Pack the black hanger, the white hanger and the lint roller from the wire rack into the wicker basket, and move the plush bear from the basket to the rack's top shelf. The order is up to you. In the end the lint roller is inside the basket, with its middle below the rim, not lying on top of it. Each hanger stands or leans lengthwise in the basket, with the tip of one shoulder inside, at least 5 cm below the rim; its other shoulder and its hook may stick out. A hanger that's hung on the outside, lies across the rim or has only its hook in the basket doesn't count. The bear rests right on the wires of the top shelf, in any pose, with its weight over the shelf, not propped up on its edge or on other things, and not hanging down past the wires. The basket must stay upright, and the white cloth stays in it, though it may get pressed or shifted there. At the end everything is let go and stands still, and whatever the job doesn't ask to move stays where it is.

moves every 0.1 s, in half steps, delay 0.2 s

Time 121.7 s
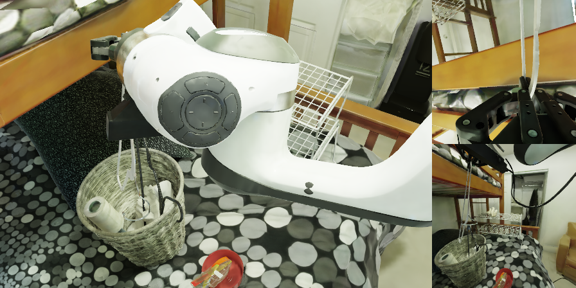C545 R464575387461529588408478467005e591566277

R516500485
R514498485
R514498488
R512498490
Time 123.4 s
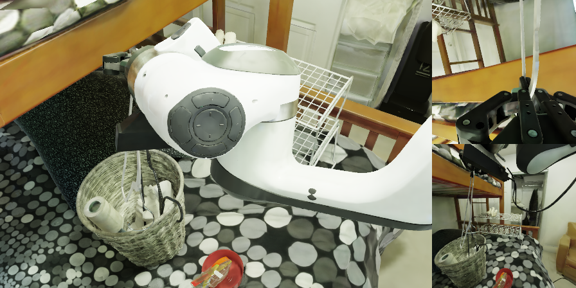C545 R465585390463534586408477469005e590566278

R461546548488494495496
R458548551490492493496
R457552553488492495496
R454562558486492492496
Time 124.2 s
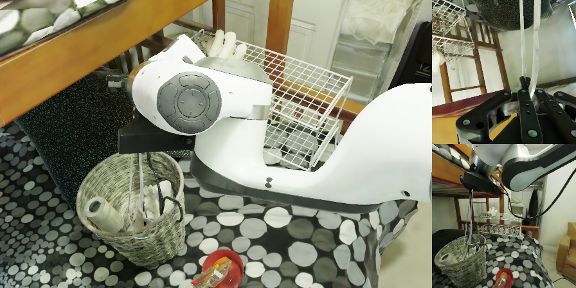C545 R460605401464548580407478471005e579569285

R453568563487492493496
R450572566487492493496
R450570563487492493496
R447570563487492493496
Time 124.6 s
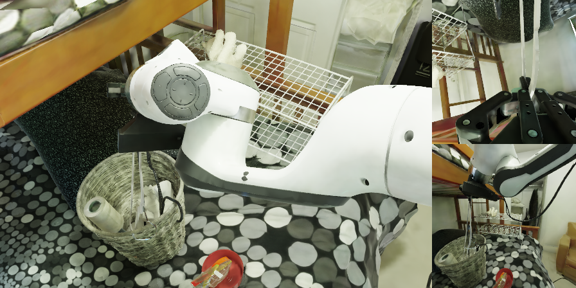C545 R457616408464556575407479471005e573572290

R446568562487492493496
R447564557488492495496
R449568559488492495496
R450572560487492493496
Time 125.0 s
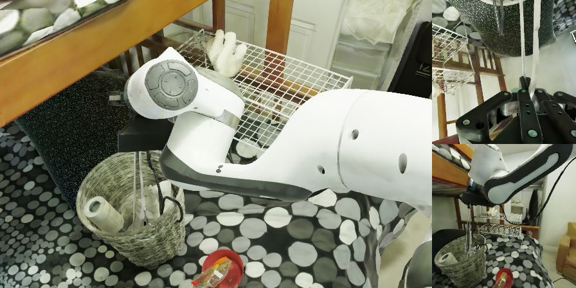C545 R454628415465563569406480471005e566577297

R451570559487492493496
R453572560486494492496
R453574557486494492496
R457562550487494493496
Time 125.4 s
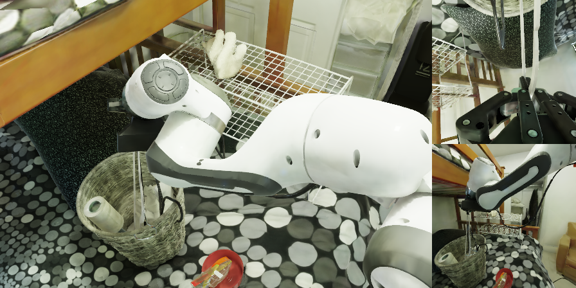C545 R450639421466569564406480471005e560583304

R458558546488494495496
R461552540488494495496
R462546535490494496496
R467532527491494498496
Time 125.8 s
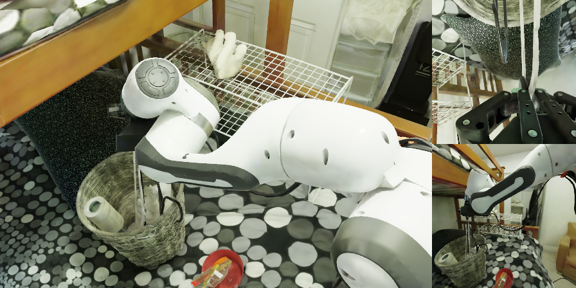C545 R447649427468574559406481472005e555590310

R470528524494494497496
R473526521494494497496
R472524518494494497496
R474524517494494497496
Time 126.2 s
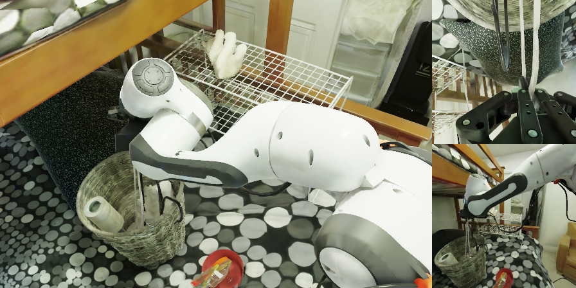C545 R446654430469576557406482472005e553595314

R475522515493494499496
R475522515493494499496
R476522514493494499496
R476522511496494499496
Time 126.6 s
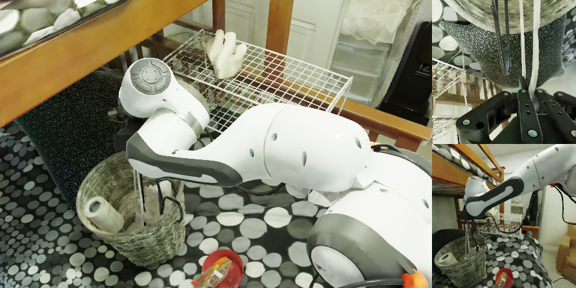C545 R445656432469577555406482472005e552598316

R478520507496494499496
R479518505496494499496
R480516501496494499496
R480516501496494499496
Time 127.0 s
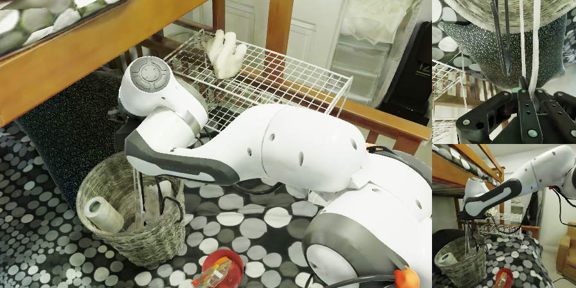C545 R444657433469578555406482472005e551600317

R482516499496494499496
R483516501496494499496
R484514499496494499496
R489512498
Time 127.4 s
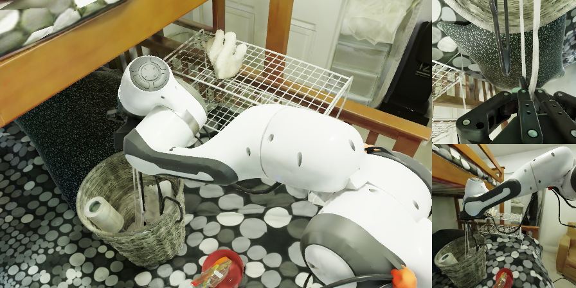C545 R443657433468578554406482471005e550601318

R491510495
R496510496
R498508493
R500508494
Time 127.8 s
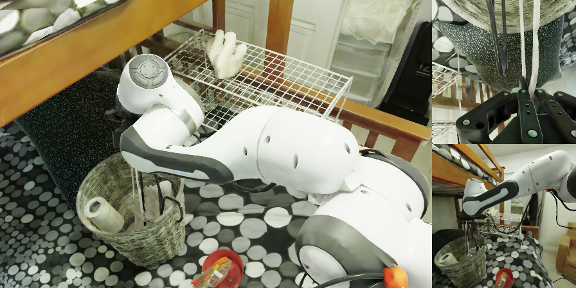C545 R442658434468578553407482469005e550603319

R501508493
R501506493500502500540
R503504494500502500540
R503504494500502500539
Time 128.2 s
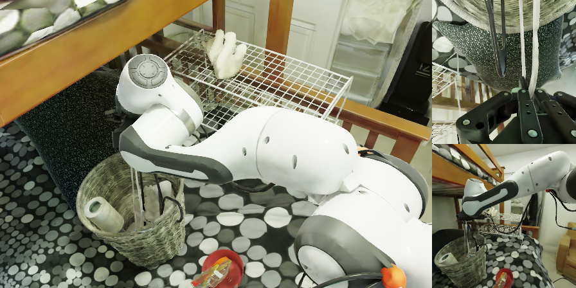C545 R442658434468579553407482469006e549603319

R504492498501502501529
R509484502501502501520
R507478504504502501510
R507478504
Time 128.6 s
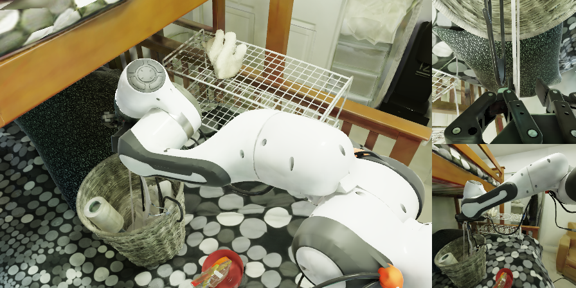C545 R441661432468580551407482469045e549604319

R507480504
R509484502
R507492501
R506500500
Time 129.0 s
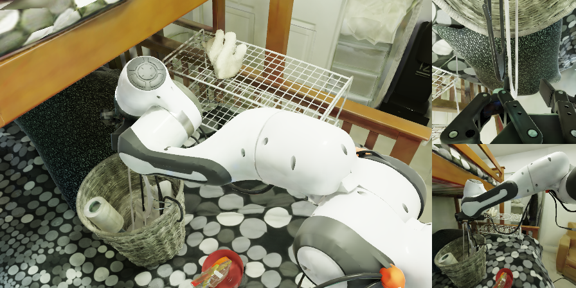C545 R441659433467579552407482469046e549603319

R503506497
R503506497
R503504497
hold
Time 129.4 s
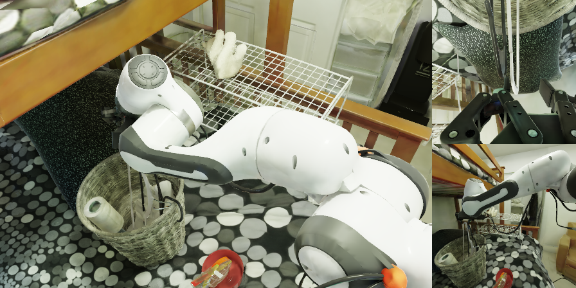C545 R441659433468579553406482470046e549603318

hold
hold
hold
hold
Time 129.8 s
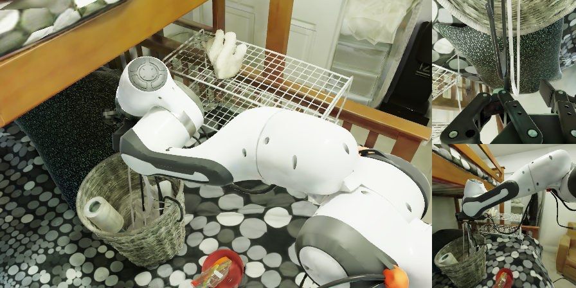C545 R442659433468578553406482470046e550602318

hold
R518476478
R538450456
R565432438
R588424426
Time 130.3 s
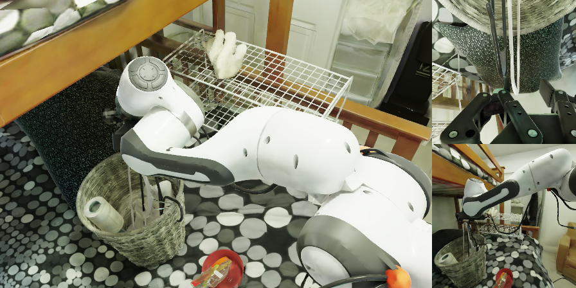C545 R443657432468578554406482470046e552598316

R599434425
R601450432
R591468443
R565484456
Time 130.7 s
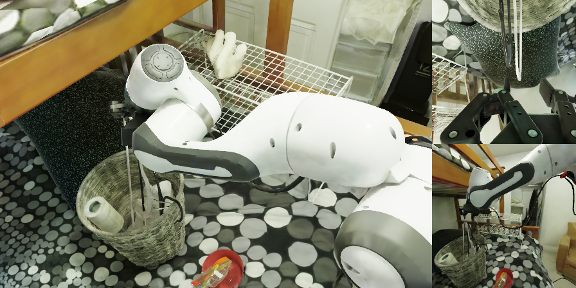C545 R453645423468578554406482470046e560586309

R550488464
R538490470
R533488476
R529486480
